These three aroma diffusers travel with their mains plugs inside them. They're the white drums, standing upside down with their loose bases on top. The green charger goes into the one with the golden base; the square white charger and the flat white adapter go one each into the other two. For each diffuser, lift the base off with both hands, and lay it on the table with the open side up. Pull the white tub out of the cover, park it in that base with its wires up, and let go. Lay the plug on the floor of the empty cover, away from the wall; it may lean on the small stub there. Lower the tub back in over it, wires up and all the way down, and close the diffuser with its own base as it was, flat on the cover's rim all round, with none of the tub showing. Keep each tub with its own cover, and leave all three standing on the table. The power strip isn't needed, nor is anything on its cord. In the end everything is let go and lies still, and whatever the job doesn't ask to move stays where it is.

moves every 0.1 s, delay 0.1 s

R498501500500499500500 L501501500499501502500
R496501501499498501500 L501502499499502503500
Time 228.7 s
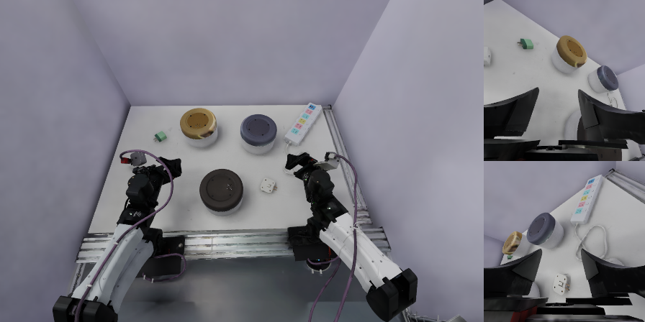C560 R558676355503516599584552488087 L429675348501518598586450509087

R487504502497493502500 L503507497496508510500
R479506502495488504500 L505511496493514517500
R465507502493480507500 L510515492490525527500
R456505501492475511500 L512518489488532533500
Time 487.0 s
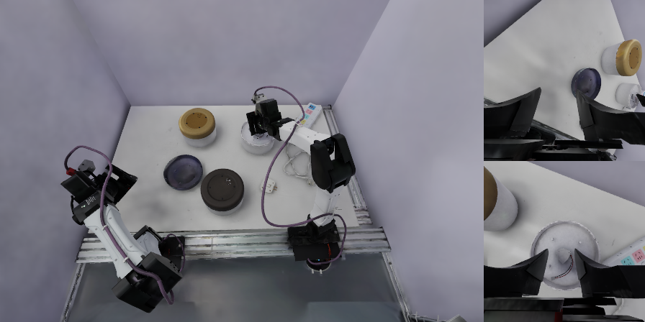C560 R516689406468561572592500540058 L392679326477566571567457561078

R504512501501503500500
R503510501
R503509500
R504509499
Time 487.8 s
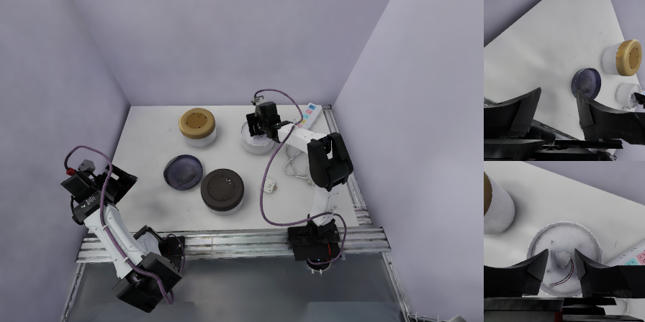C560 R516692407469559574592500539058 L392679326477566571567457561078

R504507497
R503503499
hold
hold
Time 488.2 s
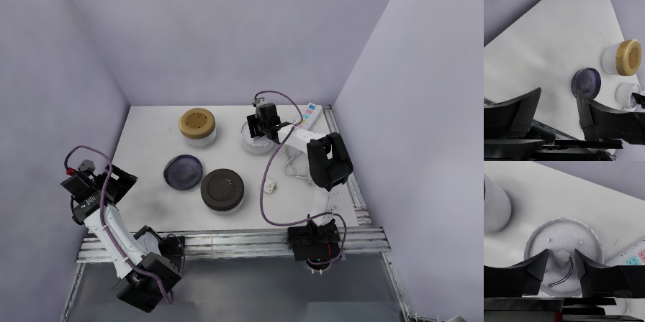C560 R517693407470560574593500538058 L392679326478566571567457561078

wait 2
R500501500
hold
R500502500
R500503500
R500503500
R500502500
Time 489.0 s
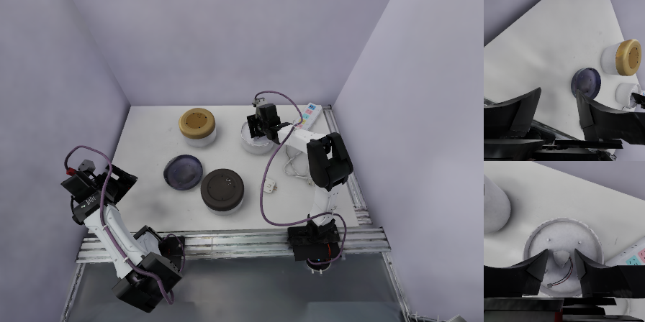C560 R517694407471560574593499537058 L392679326478566572567457561078

R499501500500500500460
R499500500501500500460
R500500500501500500460
R499500500500500500465
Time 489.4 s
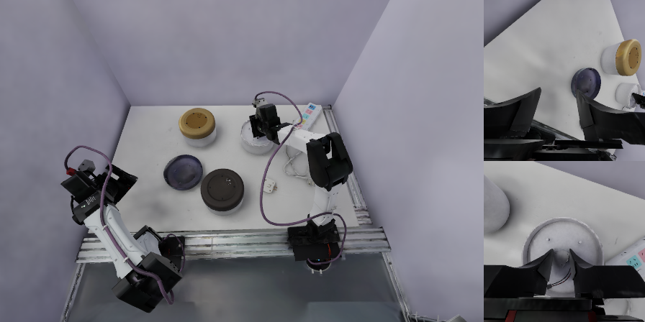C560 R518694407471560574593499537036 L392679326478566572567457561078

R499500500500500500465
R499500500500500500465
R499499500
R499498500
R499494501
R498490502
R498483502
R498476503
R498464503
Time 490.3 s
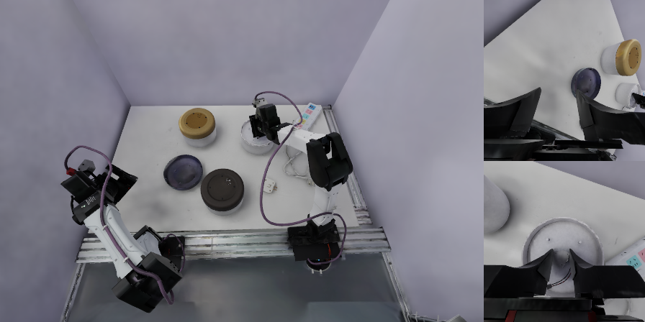C560 R517694407471561574593499537036 L392679326478566572567457561078

R498451504
R498440504
R498432504503500501490
R499428502504499502490
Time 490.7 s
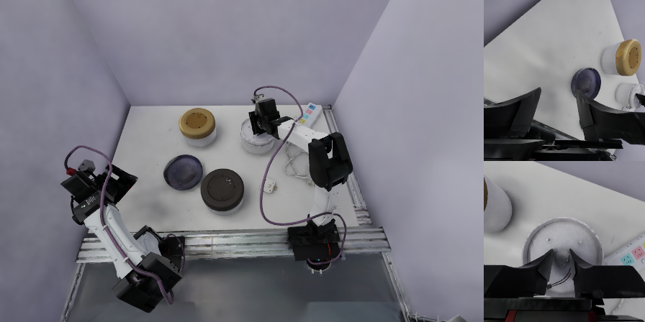C560 R517689407472564572593499537036 L392679326478566572567457561078

R500424501504500502490
R500424498504499502490
R499424496504499502490
R491433490505497502490
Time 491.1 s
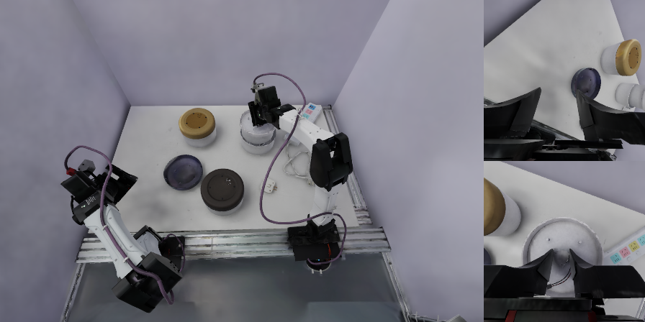C560 R516676409473565571593499537036 L392679326478566572567457561078

R482444484504494502490 L500500499
R464454474503489503490 L500499499
R450455468504486504490 L499499499
R437451465506482506490 L500499499500500501500
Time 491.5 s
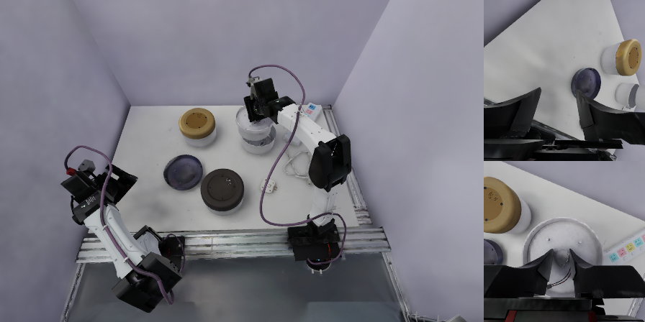C560 R510668405469566569591499542036 L392679326478566572567457561078

R429449464507481508490 L500498499
R427448463508480509490 L499497499
R427451464508480509490 L498498498
R427460463507480509490 L498498498500499502500
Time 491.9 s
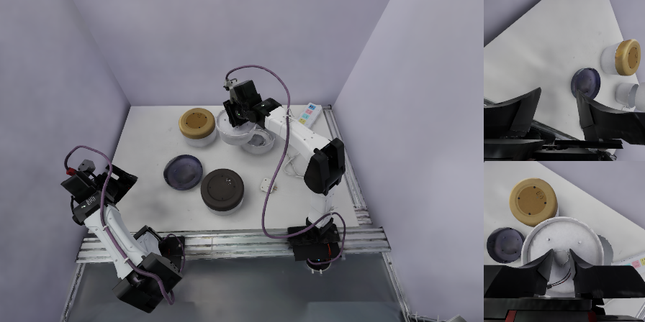C560 R488661393454562563581500559036 L393679326478566572567457560078

R427468463505480508490 L498497498
R428475462504481507490 L497497498
R427476461505481507490 L497498498
R429481460505481507490 L496498497499499502500
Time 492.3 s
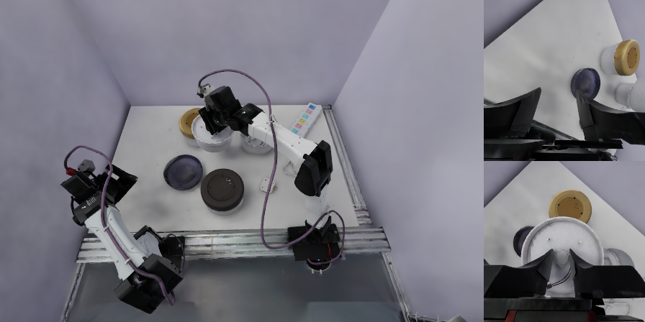C560 R465658380440558555568502573036 L393678326477565572568457560078

R431485458504482506490 L496498497499499503500
R434496461504483504490 L496497497499499503500
R437504464503485503490 L495497497499499503500
R447515470503487500490 L495497497498499503500
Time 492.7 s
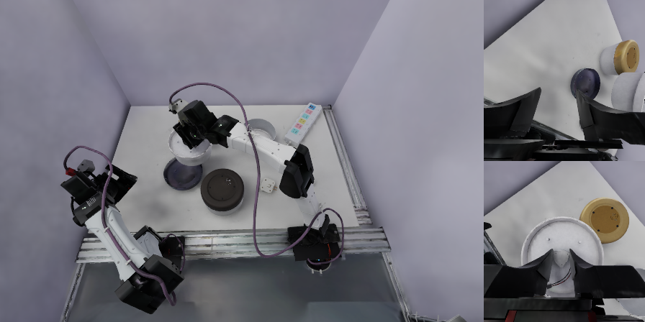C560 R444663366431558543554502584036 L393678326477565573568457560078

R456520476502489499490 L494497497498498503500
R470515485503492499490 L494497497498498504500
R480508493503495500490 L494496497498498504500
R489496500504497502490 L494496497499498504500
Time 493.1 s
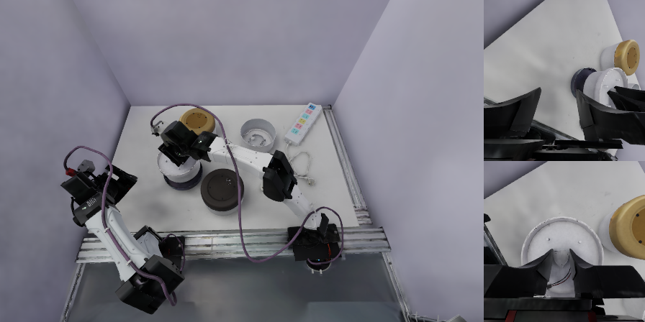C560 R431679355432565534545501589036 L393678326476565572568458560078

R492488504505498505490 L494496497499498504500
R494486506505498506490 L494496498499499503500
R494489506505499506490 L496497499
R495488505505499506490 L498499499
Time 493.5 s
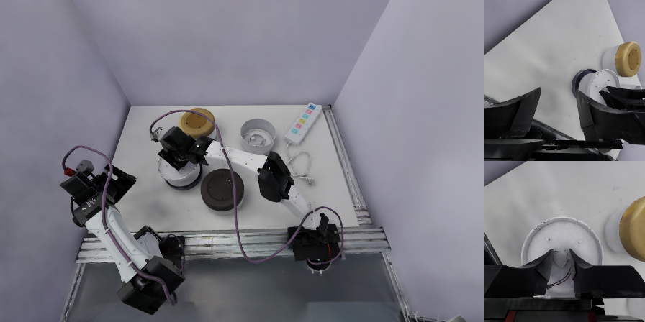C560 R430685354433567532544501590036 L392677325474565572568459561078

R495483506505499507490 L499502499
R494476506506499507490 L500503499
R494471506506499507490 L500503500
R495470506505499507490 L500502500
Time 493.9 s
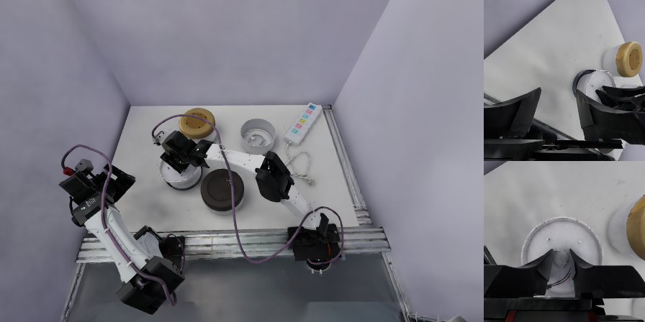C560 R430690354433567532544501590036 L391677325473565571568461561078

R495470505505498507490
R495470505505498507490
R495470505505498506490
R496471504504499506490
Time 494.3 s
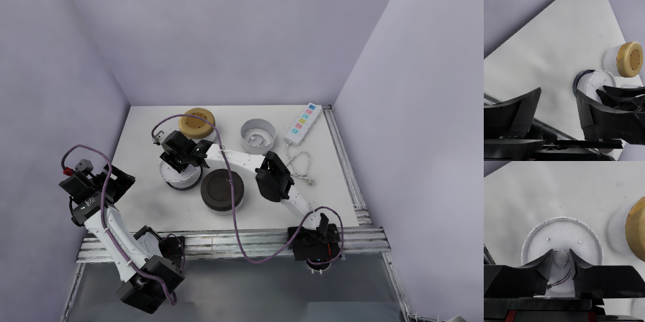C560 R430689355433566533544500590036 L391677325473565571568461562078

R497473503504499505490
R497474503503499505490
R498475503503500505490
R498478502502500505490
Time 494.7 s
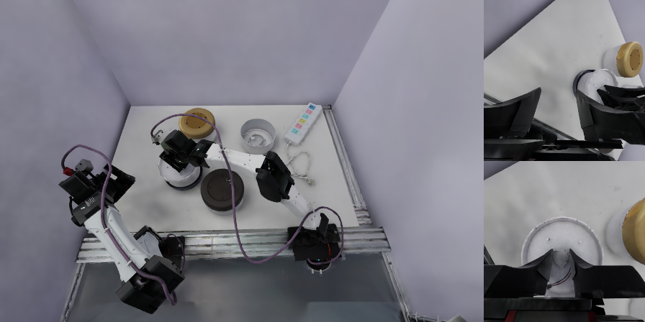C560 R429687355431565533543499590036 L391677325473565571568461562078

R497484501501500504490
R498492501
hold
R500507500
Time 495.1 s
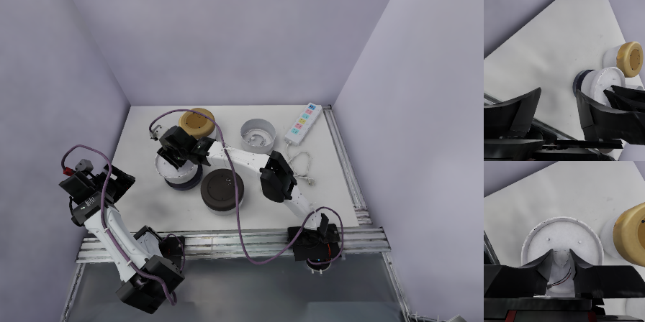C560 R428681355428560535543499590036 L391677325473565571568461562078

R501508499
R501508499
R501508499
R501508499
R501508499
R501507499
R501507500
R501507500
R501507500
R501507499
R501508499
R501509499
R502513499
R502517498
R502521498
R501520499
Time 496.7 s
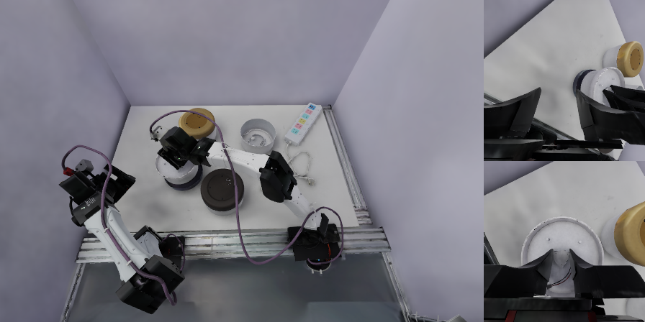C560 R429683355429562534543499590036 L391677325473565571568461562078

R499517501
R498515501
R497516501
R497517501
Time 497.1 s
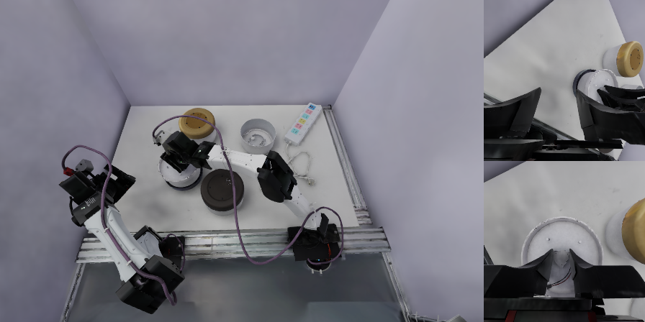C560 R430689355430563534543499590036 L391677325474565571568460562078

R497515502
R497515502
R498513501
R499515500
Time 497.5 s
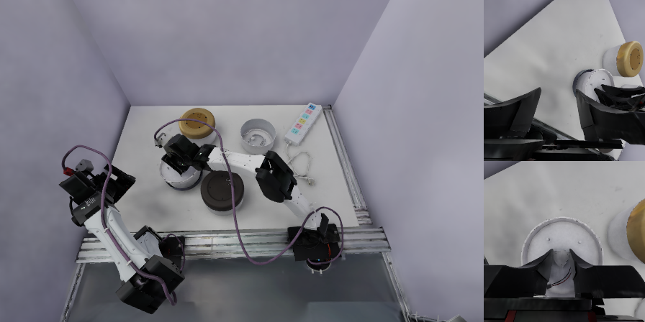C560 R429692355429562534543499590036 L391677325474565571568460562078

R499511500
R498508501
R499507501500500501521
R499508500500500500521
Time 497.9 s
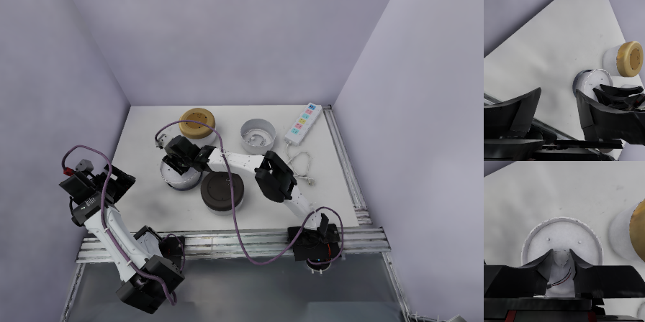C560 R429693355429561534543499590036 L391677325474565571568460562078

R499508500500500500520
R502511499
R504513499
R505514498498500497500
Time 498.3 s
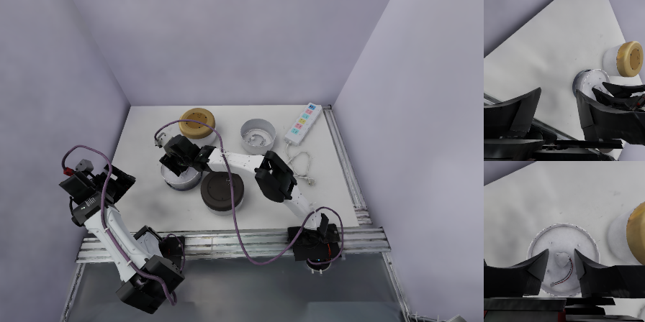C560 R428692356427559535543499590056 L391677325474565571568460562078

R504513497498500497500
R503506498
R502500499
R502497499
